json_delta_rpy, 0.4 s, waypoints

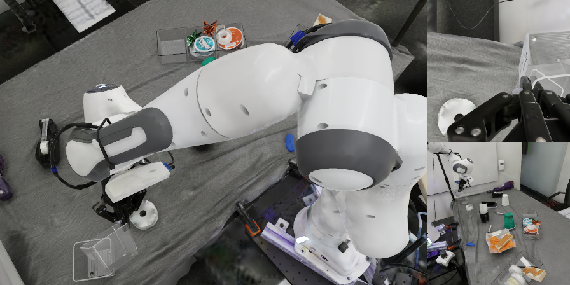R 315 406 214, -45 37 -81, 7 92 38, 3. Camera 14 371 1055, 35 -29 -89, -65 -76 -1

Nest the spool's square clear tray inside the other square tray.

{"arm": {"position": {"x": 22.4, "y": 27.4, "z": -2.3}, "rotation": {"roll": 2.6, "pitch": -26.2, "yaw": 16.7}, "grip": 0.00}}
